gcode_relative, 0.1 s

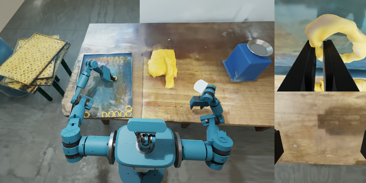R 378 -422 86, 0 -1 -100, 3 -100 1, 72. L 654 291 53, 9 -55 -83, 99 17 0, 6. Camera -148 23 1215, 50 3 -86, 4 -100 -1

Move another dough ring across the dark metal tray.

T2 G91 G1 X14.1 Y-2.8 Z-10.2 A0.0 B0.2 C2.1 S4.7
